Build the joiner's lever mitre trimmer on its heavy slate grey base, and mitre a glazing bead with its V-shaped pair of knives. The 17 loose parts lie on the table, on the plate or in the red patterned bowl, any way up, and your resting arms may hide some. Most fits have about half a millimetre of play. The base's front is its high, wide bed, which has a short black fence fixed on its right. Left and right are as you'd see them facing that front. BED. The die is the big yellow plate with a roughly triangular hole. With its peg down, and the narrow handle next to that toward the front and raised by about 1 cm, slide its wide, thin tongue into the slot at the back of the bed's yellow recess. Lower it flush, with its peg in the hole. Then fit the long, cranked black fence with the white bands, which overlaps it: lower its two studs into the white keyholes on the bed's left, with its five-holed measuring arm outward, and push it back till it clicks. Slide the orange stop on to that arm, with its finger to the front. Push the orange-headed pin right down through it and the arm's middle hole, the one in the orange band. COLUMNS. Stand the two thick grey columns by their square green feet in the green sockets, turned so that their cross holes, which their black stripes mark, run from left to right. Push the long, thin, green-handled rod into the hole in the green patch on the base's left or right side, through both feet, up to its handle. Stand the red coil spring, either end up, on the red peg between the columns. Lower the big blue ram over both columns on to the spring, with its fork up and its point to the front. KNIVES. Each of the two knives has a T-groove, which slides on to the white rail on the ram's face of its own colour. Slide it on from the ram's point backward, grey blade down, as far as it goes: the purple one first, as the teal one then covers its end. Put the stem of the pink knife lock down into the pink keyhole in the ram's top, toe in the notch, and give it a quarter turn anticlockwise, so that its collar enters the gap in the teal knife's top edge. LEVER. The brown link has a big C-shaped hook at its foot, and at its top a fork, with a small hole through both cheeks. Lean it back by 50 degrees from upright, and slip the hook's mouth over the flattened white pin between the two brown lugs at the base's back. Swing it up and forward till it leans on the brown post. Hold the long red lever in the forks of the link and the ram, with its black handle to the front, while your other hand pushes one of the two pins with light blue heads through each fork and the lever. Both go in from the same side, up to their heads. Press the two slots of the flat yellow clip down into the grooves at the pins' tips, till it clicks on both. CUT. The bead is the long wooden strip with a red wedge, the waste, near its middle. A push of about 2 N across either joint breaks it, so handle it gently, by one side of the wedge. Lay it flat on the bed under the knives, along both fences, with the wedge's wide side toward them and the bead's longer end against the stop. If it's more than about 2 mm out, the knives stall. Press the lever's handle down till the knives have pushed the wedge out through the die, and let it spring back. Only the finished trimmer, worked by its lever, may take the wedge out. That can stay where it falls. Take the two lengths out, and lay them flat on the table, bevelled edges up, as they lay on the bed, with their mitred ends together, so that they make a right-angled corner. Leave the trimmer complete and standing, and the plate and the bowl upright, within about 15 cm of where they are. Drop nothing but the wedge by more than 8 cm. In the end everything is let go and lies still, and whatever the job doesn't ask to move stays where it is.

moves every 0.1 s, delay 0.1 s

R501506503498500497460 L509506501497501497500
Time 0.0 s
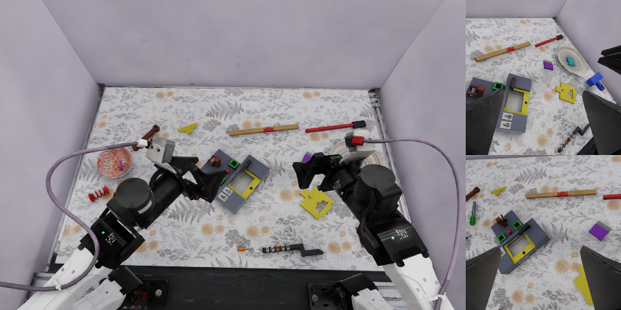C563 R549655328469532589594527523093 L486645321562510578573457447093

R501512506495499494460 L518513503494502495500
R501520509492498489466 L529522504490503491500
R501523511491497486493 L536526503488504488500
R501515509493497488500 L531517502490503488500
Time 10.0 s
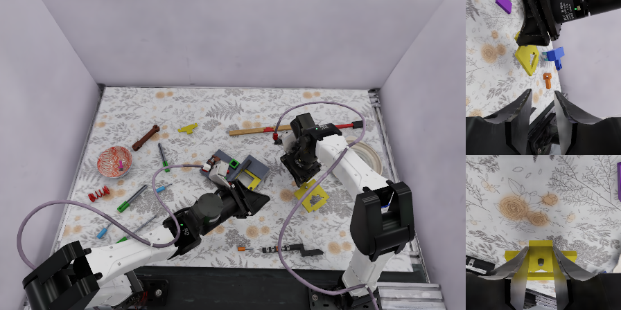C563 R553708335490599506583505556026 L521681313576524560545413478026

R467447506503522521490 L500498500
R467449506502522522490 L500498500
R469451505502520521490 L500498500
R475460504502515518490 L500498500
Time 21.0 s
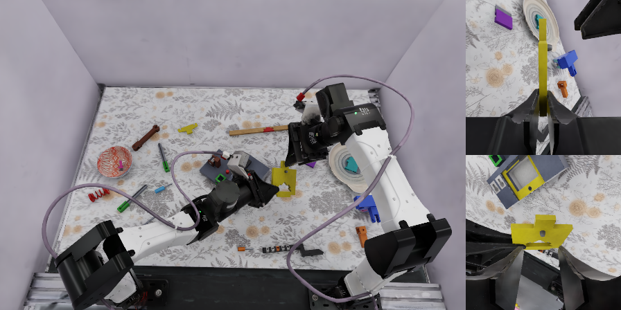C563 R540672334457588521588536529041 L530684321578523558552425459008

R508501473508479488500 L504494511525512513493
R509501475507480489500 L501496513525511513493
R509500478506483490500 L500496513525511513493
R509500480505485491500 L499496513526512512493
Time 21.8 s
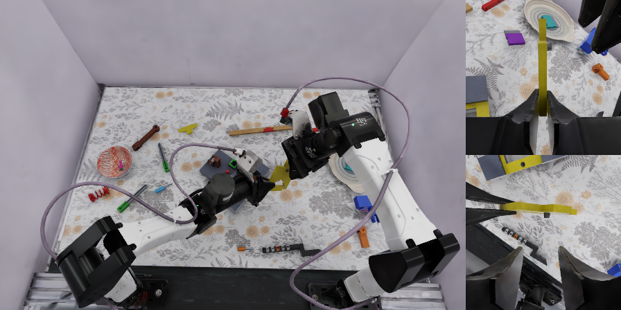C563 R542672327464591519579519558041 L528684325585519550553465423008

R505499487502494496500 L496499511526512512493
R504500488501496497500 L495500510526511512493
R504500489500498497500 L495502509526511512493
R503500489500498497500 L494503509526511512493
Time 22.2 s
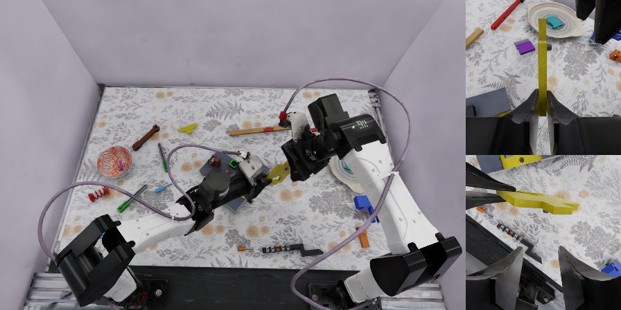C563 R542672326465592519577517562041 L527683327588516546547490412008

R503500489500498497500 L493505508526511512493
R502500490 L493505508526511512493
R502499494 L493506507526511511493
R502500498 L494505506526511511493
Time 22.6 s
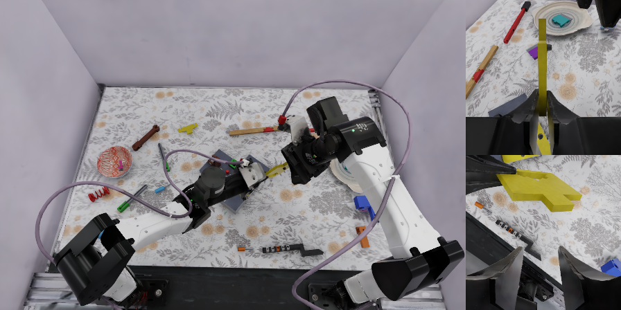C563 R543672323466592519576515563041 L524683329590514541539516409008

L494505506526511511493
L495504506526511511493
L496504506526511510493
L496505505526511510493
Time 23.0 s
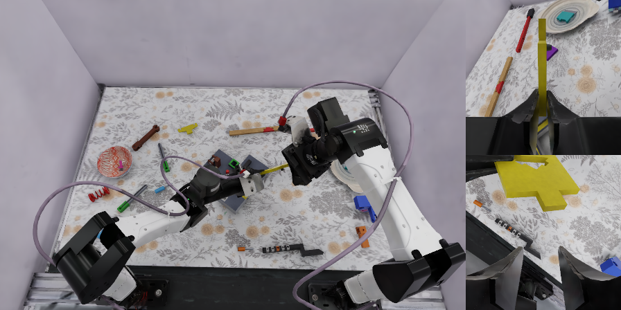C563 R543671323467592519576514564041 L522682331592513536528541413008

L497506504526510509493
L497505503526510509493
L498503503526510508493
L499502503527510508493
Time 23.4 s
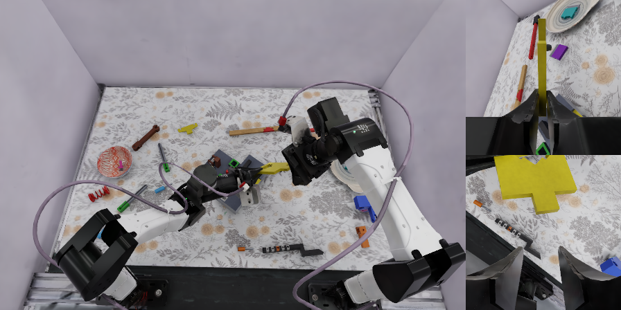C563 R543671323467592519576514564041 L521683332594512531517563424008

L500502502527510507493
L502504501527509507493
L504505500526509506493
L505504499526509506493
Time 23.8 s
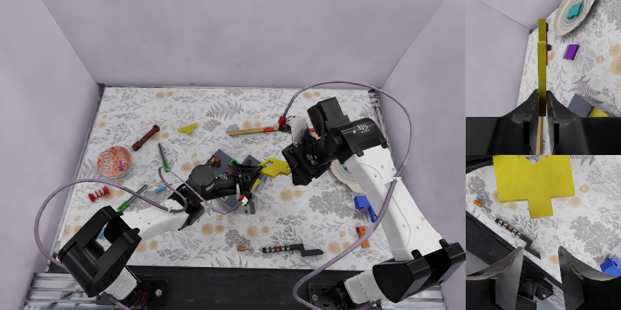C563 R543671323467592519576514564041 L521682332596510525507581442008

L506504499524508505493
L507503498522507504493
L507504498518506503493
L507505497515505502493
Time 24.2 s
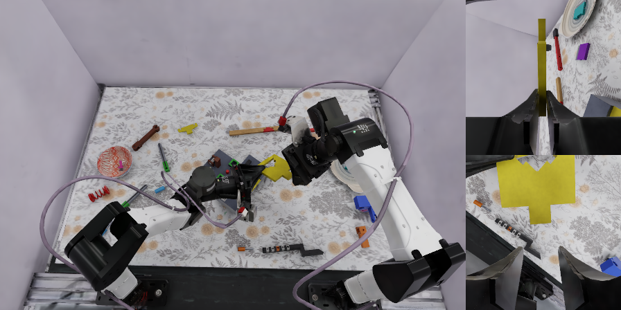C563 R543671323467592519576514564041 L523681332597507521501592462008

L508506496512505502493
L508506496510504502493
L507506496508504502493
L508506496506504502493
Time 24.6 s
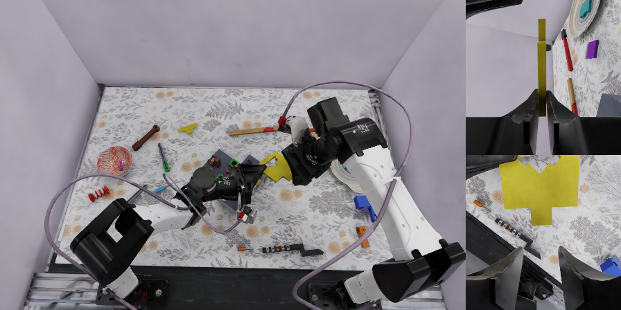C563 R543672323467593518576514564041 L524681332598506520500597474008

L507507496504503501493
L506507497502503501493
L505507497
L504507498
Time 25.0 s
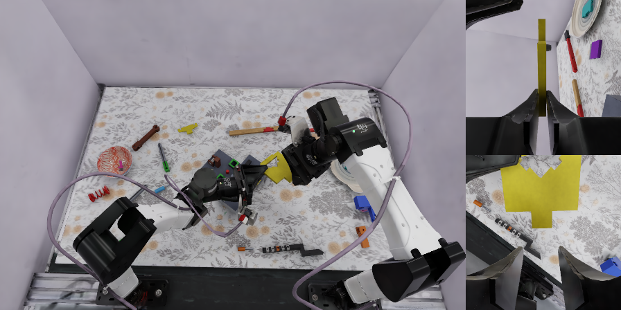C563 R543672323467593518576514564041 L524681332598505519499598479008

L504507498
L504507498
L503503498
L502499499
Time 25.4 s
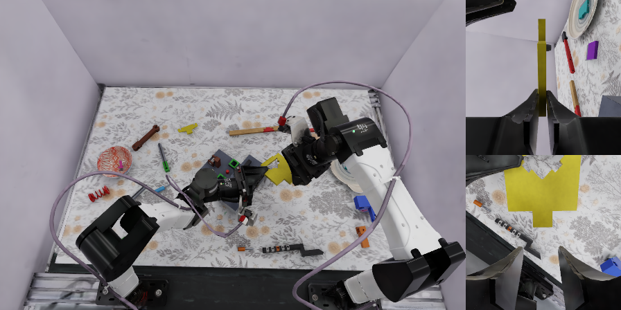C563 R543672323467593518576514564041 L525683331598506517498598479008

L501498500
L501498501
L501498501
L501498501
L500498501
L500498501
L500498501
L500498501
hold
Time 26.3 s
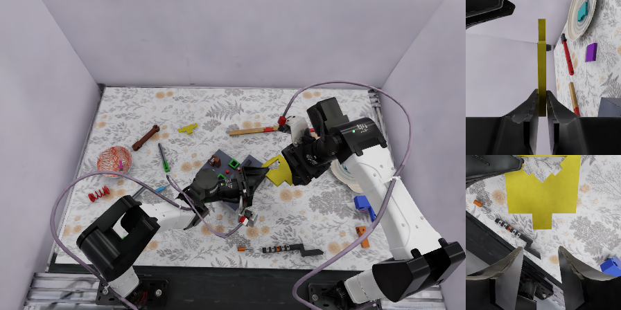C563 R543672323467593518576514564041 L525683331598506517498598479008

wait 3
R498505502
R496509503500501500500
R495514505
R493516507501501501500
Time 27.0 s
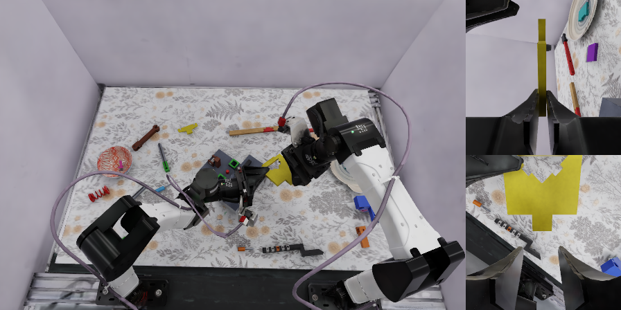C563 R543673323467593518576515564041 L526683331598506517498598479008

R492515508
R491514507
R491509506
R492507505
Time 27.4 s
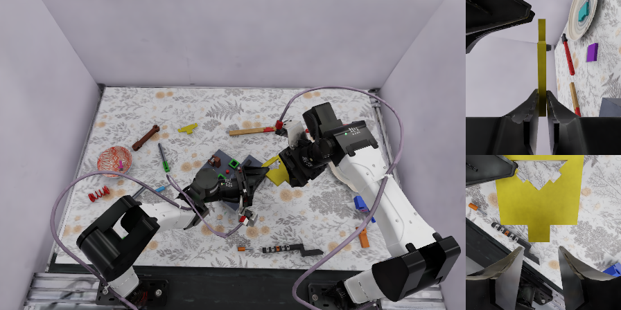C563 R542678324467593517576515564041 L526683331598506517498598479008

R492507505
R493508504
R493508504
R494508503
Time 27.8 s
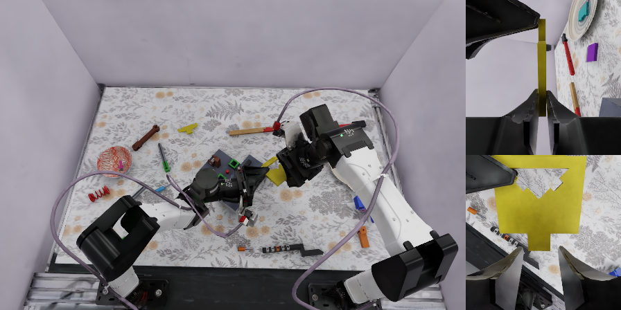C563 R541680325467592518575515564041 L526683331598506517498598479008

R495506503
R495504502
R496502502
R496501502
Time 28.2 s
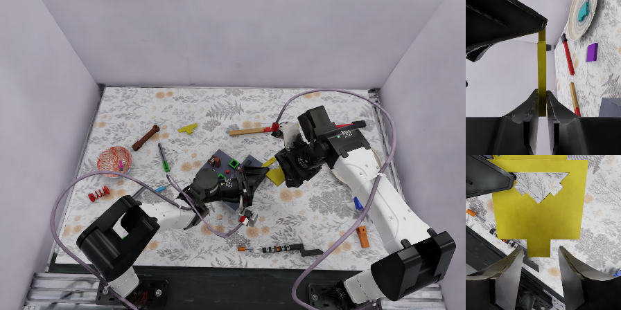C563 R540682326466592518575515564041 L526683331598506517498598479008

R497501501
R497501501
R497501501
R499501501
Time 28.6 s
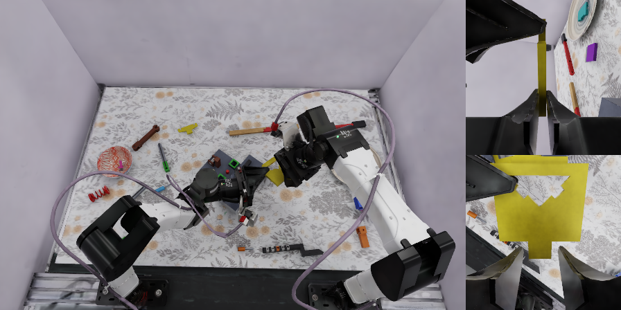C563 R540682326466592519576515564041 L526683331598506517498598479008

hold
hold
hold
hold
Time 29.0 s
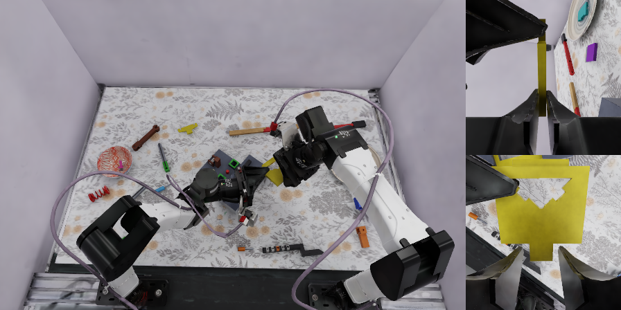C563 R539682326466592519576515563041 L526683331598506517498598479008

R501500500500500500460
R501500500500500500460
R500500500500500500473
R500500500500500500476
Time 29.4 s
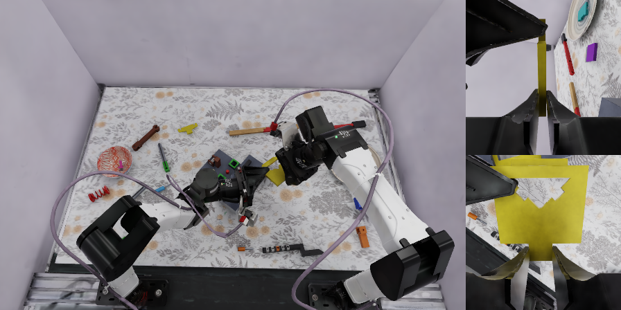C563 R539682326466592519576515563026 L526683331598506517498598479008

R500500500500500500476
R500500500500500500476
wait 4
L500500500500500500516
L500500500500500500516
L500500500500500500514
hold
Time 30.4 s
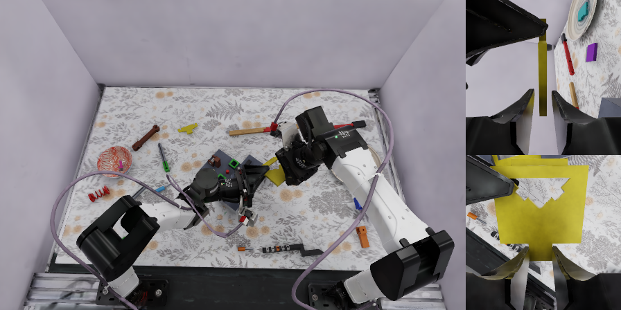C563 R539682326467592519576515563026 L526683331598506517498598479022

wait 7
L494500500
L489500500
L482499498
L476503495
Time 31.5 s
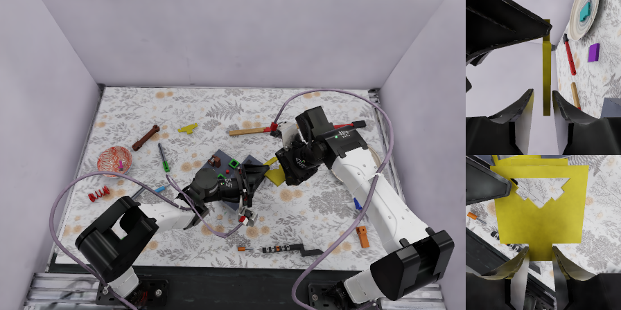C563 R539682326466592519576515563026 L525682331598505517499598479022

L469507494498500501500
L466508493497501502500
L463514494493501503500
L462520495489501504500
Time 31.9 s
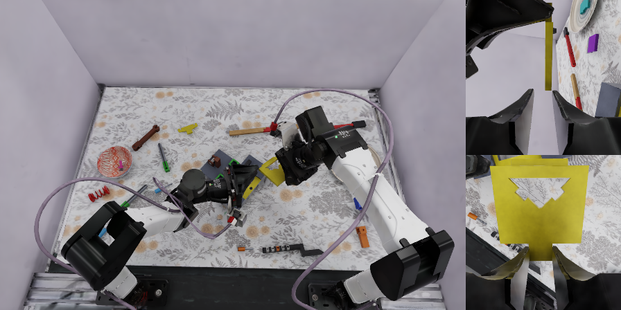C563 R539682326466592519576515563026 L516681331598505519499598479023

R495507500501499499490 L460530495483501505500
R489515501502497498490 L459539492477502505500
R487519502503496498490 L465539491476502504500
R481526502504494498490 L465539486474502503500
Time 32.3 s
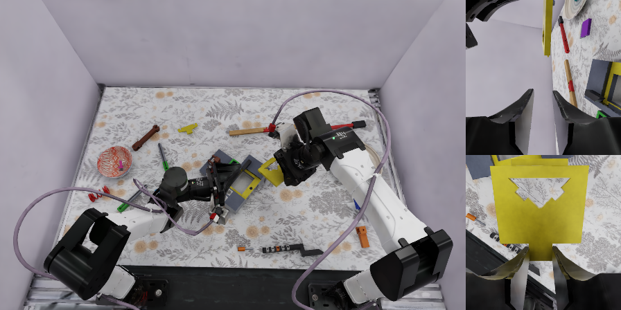C563 R538684326467593519575514564026 L504684332597509521498596472023

R478530504506494498490 L465537482472502502500
R480526505506494499490 L469533482475502502500
R478527505507494499490 L470532481475502501500
R478526506508494499490 L473532479474502500500
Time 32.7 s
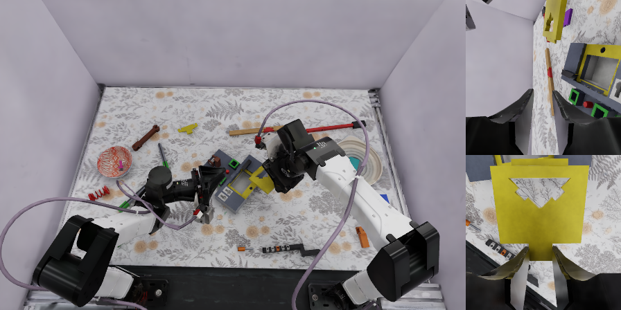C563 R532693325469593518571510570026 L493689332597513521497590457023

R478527504509494499490 L474533477474502499500
R478527502508494499490 L476530477475502499500
R484517504507497500490 L485524479480503499500
R487514506506498500490 L489522480481503498500
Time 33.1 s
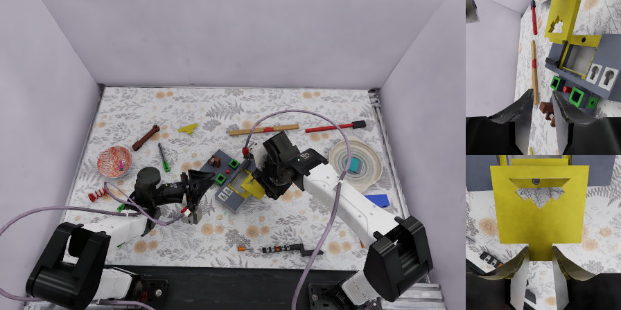C563 R526701323469593520566505575026 L485693330596516521498583445023

R488511505506498501490 L490521480482502498500
R490511503505498500490 L491521482483502498500
R491512500503498501490 L491519483485502499500
R492510501 L493517484486502499500
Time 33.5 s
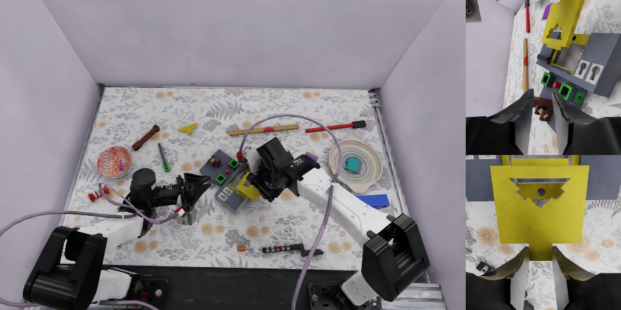C563 R523705324469592523564502577026 L483695328597516520499579439023

R493509502 L494518484486502499500
R495509503500500502490 L495518485487502499500
R496509504 L497517486488502499500
R497509503498500503490 L498516487488502499500
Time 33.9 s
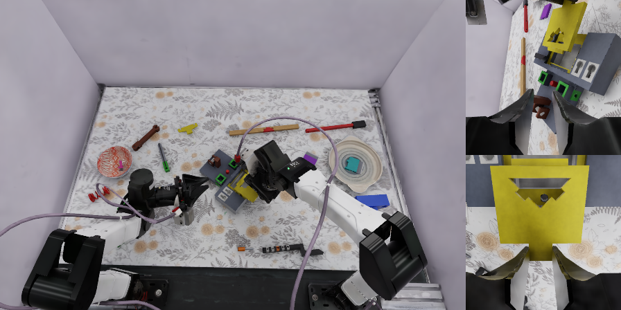C563 R522707324468592523563502578026 L481695327597516519499578437023

R498508503498500503490 L498516488489502499500
R498507502497500504490 L498516488489502499500
R497507501497500504490 L498514490490501500500
R498505501498500503490 L499511493493501500500
